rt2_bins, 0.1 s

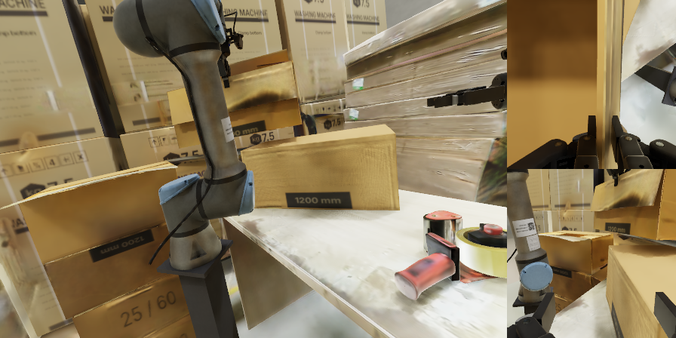R 215 -152 323, 13 99 0, 99 -13 0, 87. L 401 470 526, -1 0 -100, -97 -23 1, 15. Camera -464 44 353, 90 39 -20, 36 -91 -18

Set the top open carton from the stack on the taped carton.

0 128 128 128 128 128 128 2 126 107 128 128 128 122 255
